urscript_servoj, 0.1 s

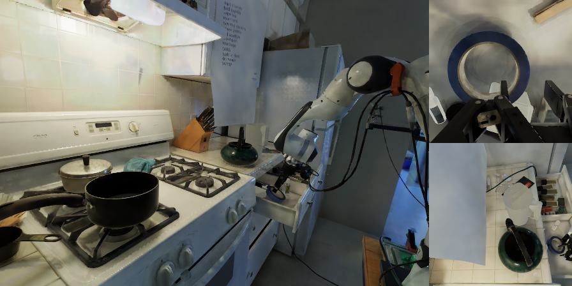R joints -34 34 -2 -117 45 162 -76, 519 -376 98, 34 1 -94, 0 100 1, 46. Camera 259 671 544, 53 -82 -22, -83 -55 8
servoj([-0.5937, 0.5966, -0.0286, -2.0334, 0.7900, 2.8269, -1.3344])
rq_move(122)

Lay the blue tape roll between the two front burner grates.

servoj([-0.6013, 0.6413, -0.0072, -2.0244, 0.8121, 2.8701, -1.3578])
